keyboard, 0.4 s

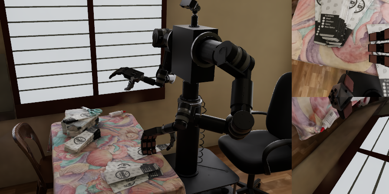R -179 718 2223, -87 38 -32, -35 0 94, 117, tips -37 84 167, 68 210 227, 65 238 202, 65 257 170. L 100 891 1499, 48 70 53, 84 -54 -6, 90, tips -29 -94 162, 6 -190 194, -1 -214 169, -2 -231 139. Camera 957, 0 34 94, 100 0 0

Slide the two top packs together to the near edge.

L> a3 f12 w3 x1 index 0 1 -1 middle -1 1 -1
